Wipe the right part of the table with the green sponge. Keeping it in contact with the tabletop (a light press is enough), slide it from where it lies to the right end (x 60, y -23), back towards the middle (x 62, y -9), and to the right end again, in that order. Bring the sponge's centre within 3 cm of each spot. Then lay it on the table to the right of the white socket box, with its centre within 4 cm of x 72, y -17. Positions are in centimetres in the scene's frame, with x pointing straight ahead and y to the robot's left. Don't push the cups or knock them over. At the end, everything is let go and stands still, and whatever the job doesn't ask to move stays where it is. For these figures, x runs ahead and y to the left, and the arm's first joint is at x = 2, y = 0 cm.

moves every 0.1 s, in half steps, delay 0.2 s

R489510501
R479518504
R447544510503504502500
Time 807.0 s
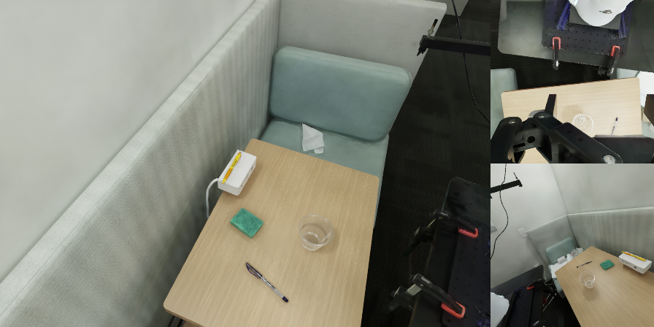C550 R613561344515596476455485412088e685501276

R419568513505504504500
R385594515506508502500
R365614517506510502500
R353624520506510502500
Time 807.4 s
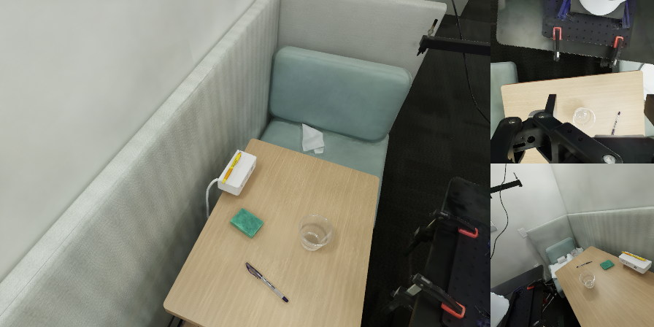C550 R607567346512597479455487412088e683499278

R349628522504510501500
R349628522504512501500
R348628524504512501500
R348628524504512501500
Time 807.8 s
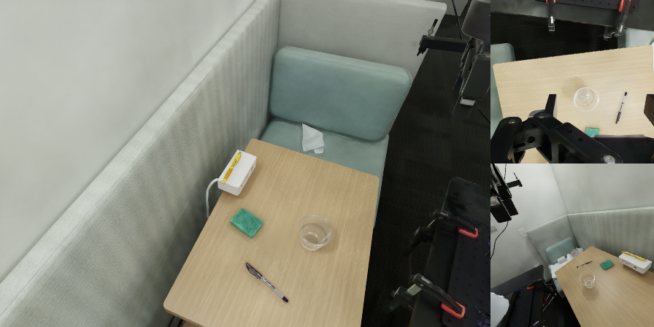C550 R586585349509598483452490413088e671494287

R346628525506512502500
R346628530506512502500
R346630530506512502500
R347636531506512502500
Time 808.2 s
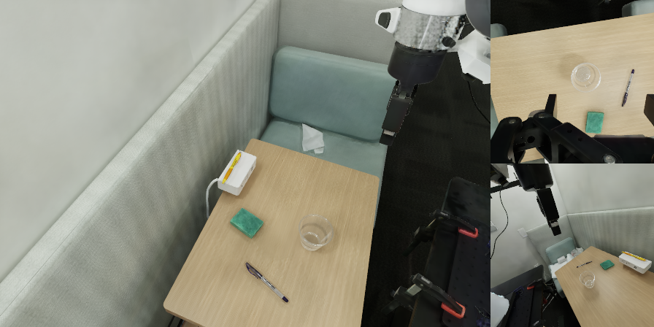C550 R566604352506599487448492415088e652491298

R348642529506512502500
R351648529506512502500
R354654529506512502500
R360658528506512502500
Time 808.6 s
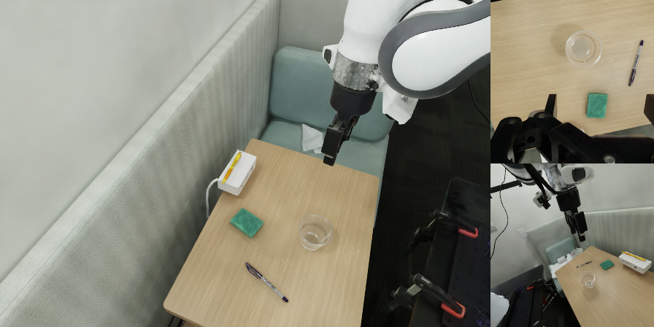C550 R546623356504600492445495417088e629494308

R362662528505512504500
R366666526505512504500
R369670525506512505500
R380660524506512505500
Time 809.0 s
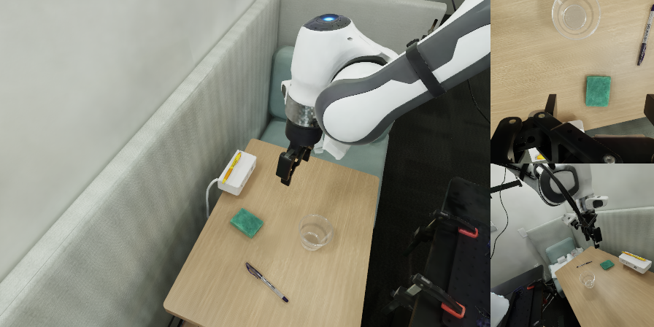C550 R528645359502600496442498419088e608506317

R392650522506512505500
R414616520505510504500
R433584519503508502500
R452546516503506502500
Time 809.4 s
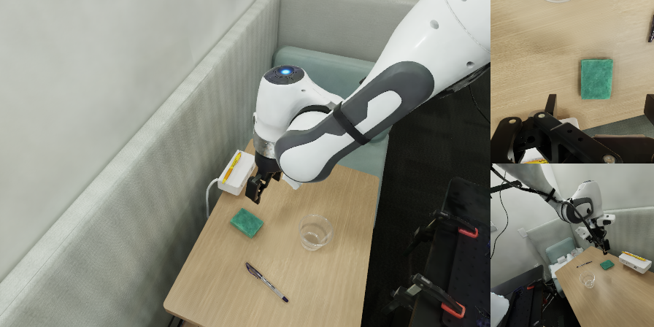C550 R514668361500600499438499421088e591522322

R467520513
R477506510
R484500508
R488500506
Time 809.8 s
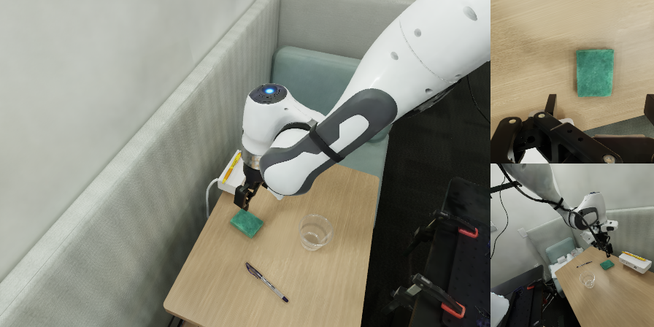C550 R509676362499600500437499422088e585530324

R489502504
R492504504
R493506502
R496504502
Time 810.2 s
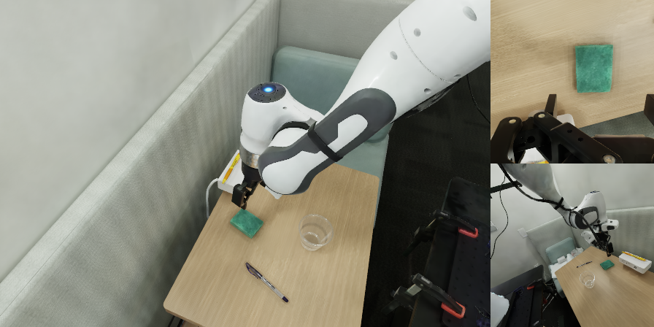C550 R508675363499600500436499423088e585531323

R499504502
hold
hold
hold
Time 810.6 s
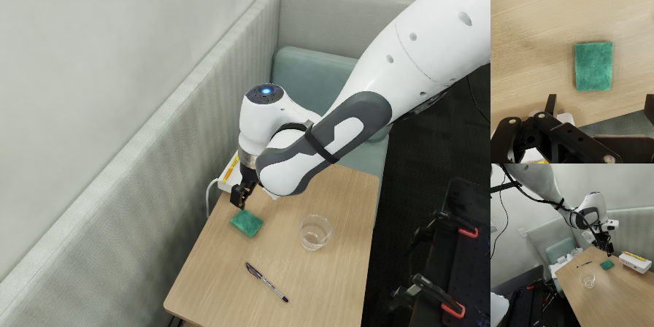C550 R507676363499600501436500423088e584532323

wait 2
R501498498
R501498498
R503498500
R502510497
R501520496498498499500
R497556490498494499500
R494588488500492500500
R488620486499490502500
R484640488500490503500
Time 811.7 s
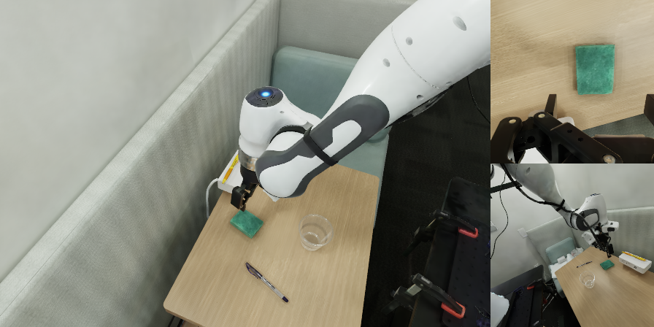C550 R508679362500600500436500423088e583534323

R484632495499492504500
R482618501499492504500
R479586504501494506500
R478562506501494506500
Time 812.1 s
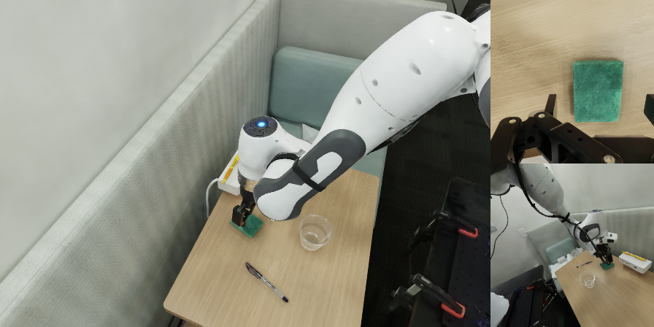C550 R509697360501600500438501422088e578546325

R478534506499496507500
R482516504498496506500
R483506502498496506500
R486502502499496504500
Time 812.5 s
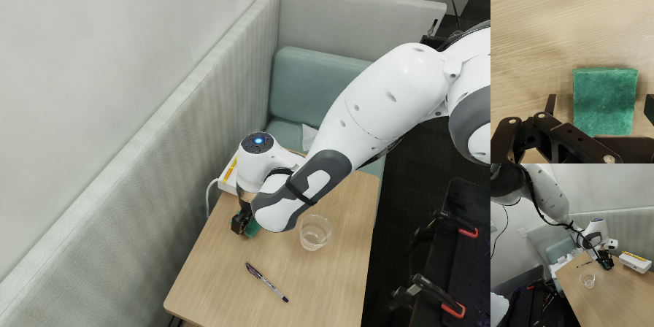C550 R508706360501600501438501421088e576554326

R490502500499496504500
R493504499
R496504499
R496504499
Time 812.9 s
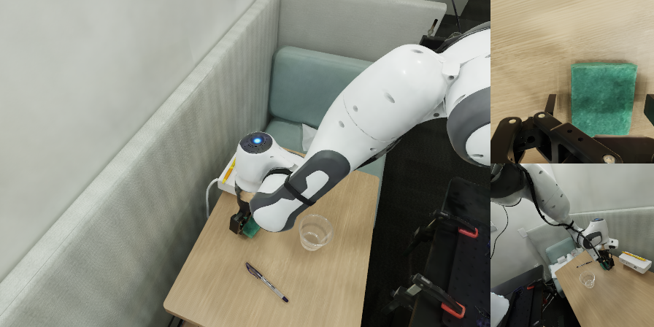C550 R507706361500600501439501421088e576555326

R499504502
R499502502
hold
hold
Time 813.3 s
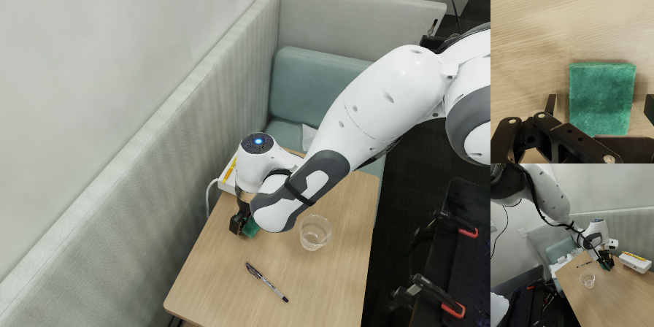C550 R506707360499600500440500420088e576555326

hold
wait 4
R502498501500500500460
R502498501500500500460
R502498501500500500460
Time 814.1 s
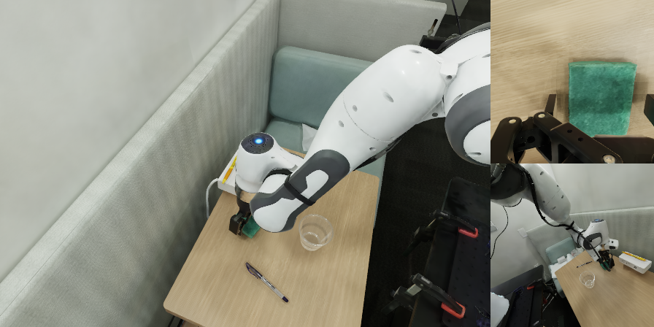C550 R506707360499600500440499420086e576556327

R502498501500500500460
R502498501500500500460
R502498501500500500460
R502498501500500500460
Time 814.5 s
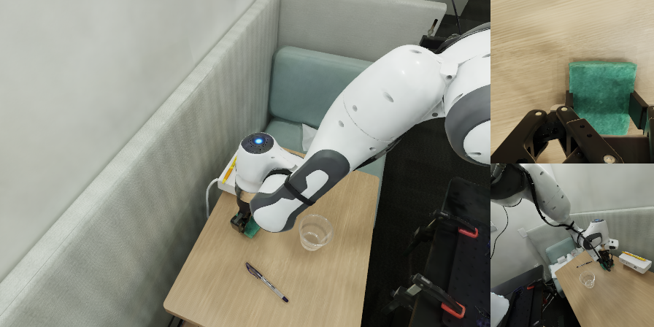C550 R506707360499600500440499420054e576556327

R500498500500500500460
R500498500500500500460
hold
hold
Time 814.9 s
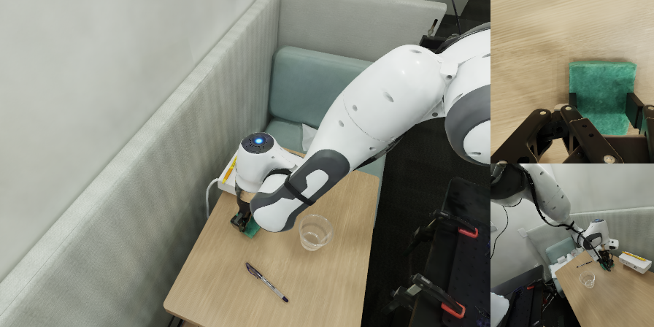C550 R506707361499600500440499420051e576556327

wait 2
R500506500
R500514500
R507518511
R514524521
R532520547
R548516572
R564510590
R577504600
R588504598
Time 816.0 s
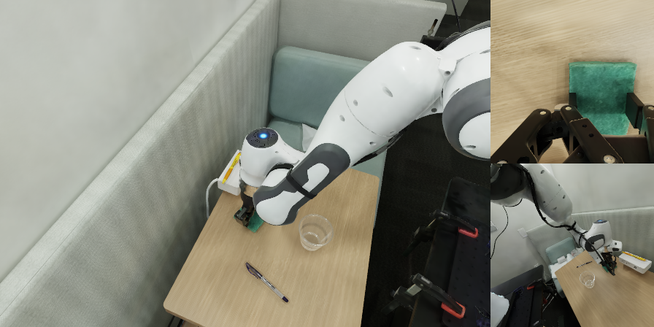C550 R509708367498600500439499420051e578556330

R593502592
R598502583
R598502579
R602502574
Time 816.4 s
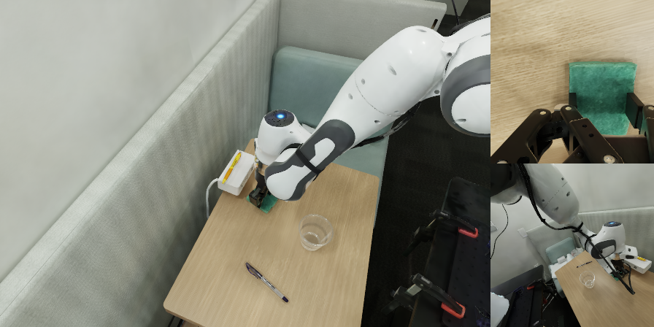C550 R520708384497600501439499421051e583556339

R603502572
R606502569
R608502566
R611502563
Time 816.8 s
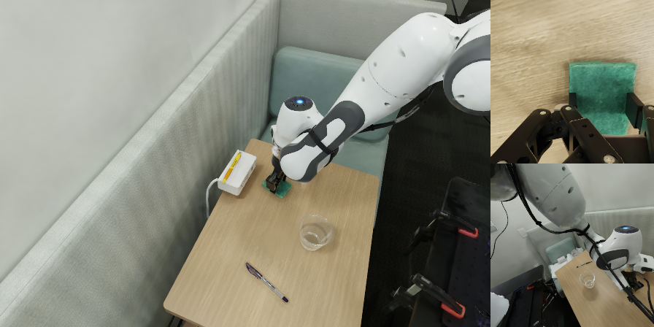C550 R533708398497600501439499421051e589555347

R612502561
R610502557
R608504553
R590504537
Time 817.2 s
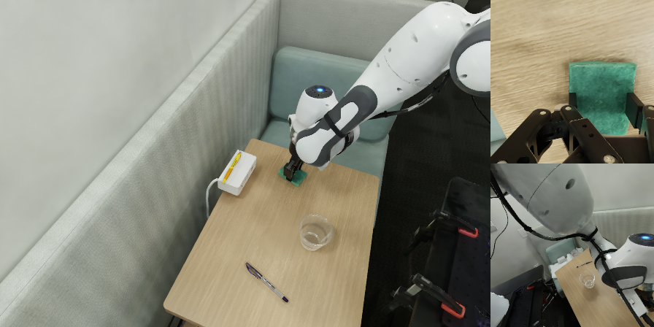C550 R547707410498600501439499421051e596554354

R571504522
R535506497
R506508479
R470508454
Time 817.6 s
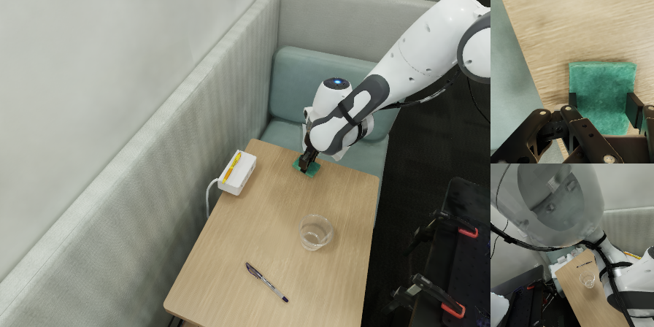C550 R559708419498600501439499421051e602553359

R446506436
R427506418
R415506404
R415506397
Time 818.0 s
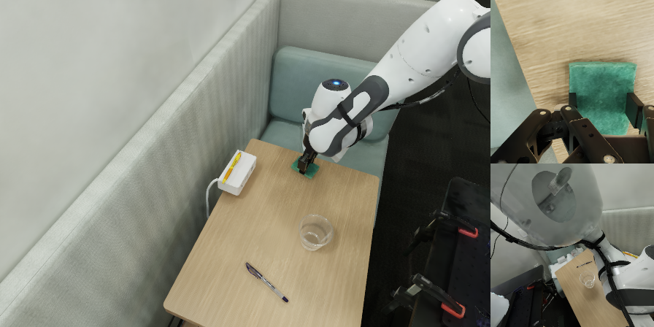C550 R556708416497600500440499420051e601553358

R421508396
R430508401498504496490
R439508405499506494490
R459508423499506494490
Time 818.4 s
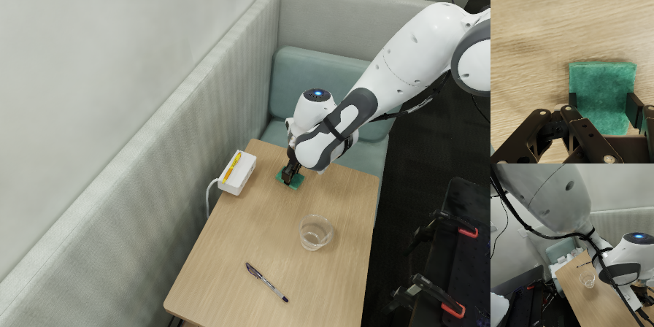C550 R541708403497600500442498419051e594553352

R474508439501506496490
R502508468501506496490
R521508493501506496490
R549506525501506496490
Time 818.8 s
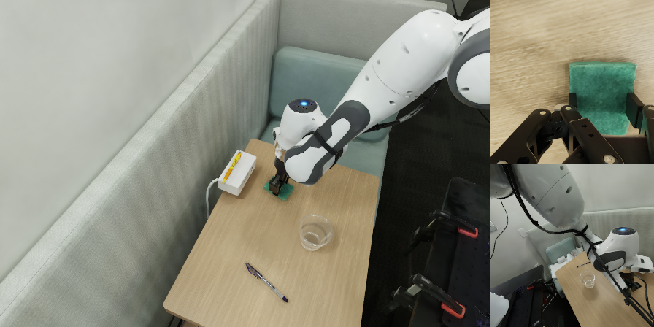C550 R532708393497600500442498419051e589553347

R569506548501506496490
R589506568500506497490
R603506579
R610508580
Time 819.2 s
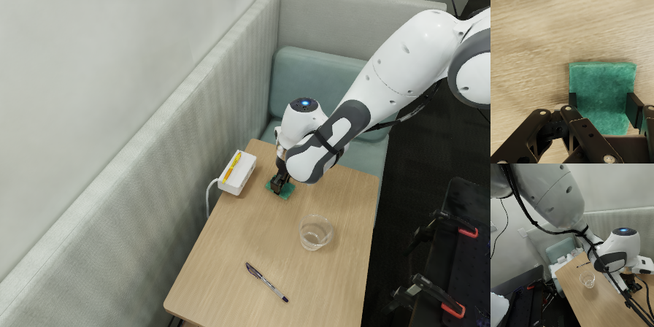C550 R536708398497600501440499420051e591553349

R609508574
R602508564
R595508553
R576506536
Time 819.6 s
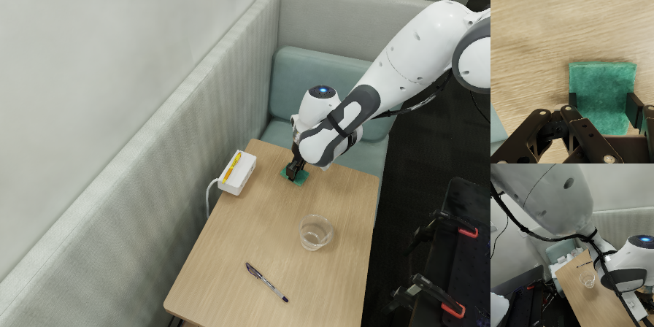C550 R549708410498600501439499421051e597553355

R558504520
R536504503
R519504492
R510504487
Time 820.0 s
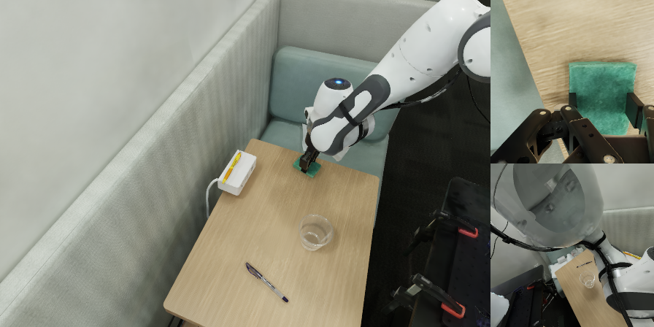C550 R560708419498600501439499421051e603553359

R507504485
R507504485
R507504485
R508504486
R507502488
R506502489
R506502489
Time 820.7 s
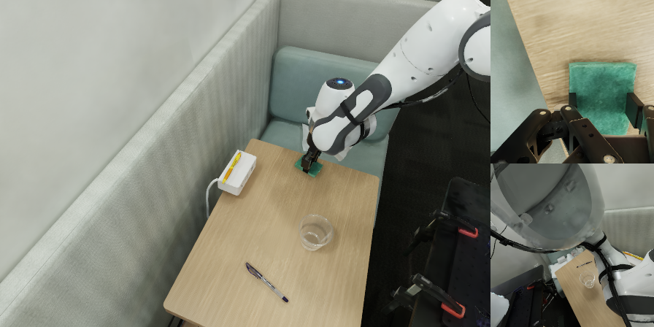C550 R561708418498600501439499421051e603553360

R505502494
R504502495
hold
hold
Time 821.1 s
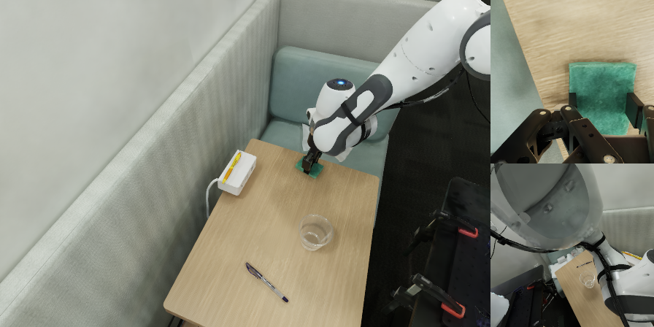C550 R561708417498600500439499420051e603552360

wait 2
R496490502500496500490
R490476503500492500490
R468454508500482500490
R445434516500474500490
R408434527500468500490
